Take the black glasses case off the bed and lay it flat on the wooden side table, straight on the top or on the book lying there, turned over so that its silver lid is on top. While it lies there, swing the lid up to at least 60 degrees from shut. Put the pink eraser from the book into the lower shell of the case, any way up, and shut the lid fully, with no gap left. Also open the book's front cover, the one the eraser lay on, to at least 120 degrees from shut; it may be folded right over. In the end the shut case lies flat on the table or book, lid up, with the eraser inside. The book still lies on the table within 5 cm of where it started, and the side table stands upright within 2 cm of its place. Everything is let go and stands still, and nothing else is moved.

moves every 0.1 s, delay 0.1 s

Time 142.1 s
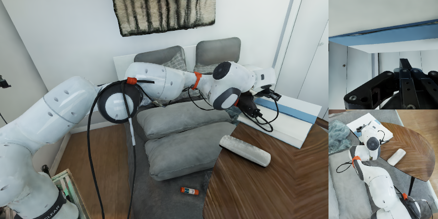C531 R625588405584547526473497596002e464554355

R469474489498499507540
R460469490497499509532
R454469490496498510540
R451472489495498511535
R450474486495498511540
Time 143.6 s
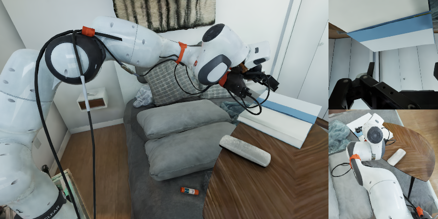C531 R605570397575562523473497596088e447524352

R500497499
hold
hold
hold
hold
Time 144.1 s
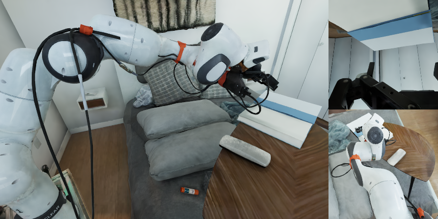C531 R604569397575562523473497596088e446523352

hold
hold
hold
hold
hold
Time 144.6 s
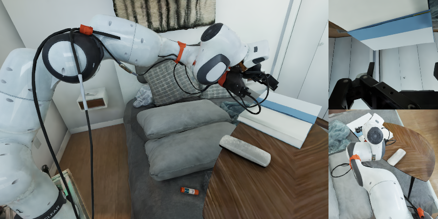C531 R604569397575562523473497596088e446523352

hold
hold
hold
hold
hold
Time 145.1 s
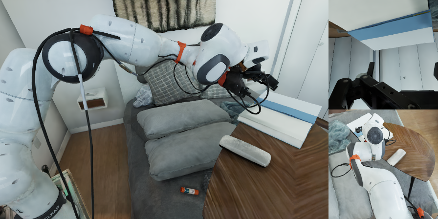C531 R604569397575562523473497596088e446523352

hold
hold
hold
hold
hold
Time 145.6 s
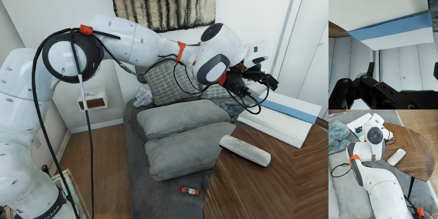C531 R604569397575562523473497596088e446523352

done
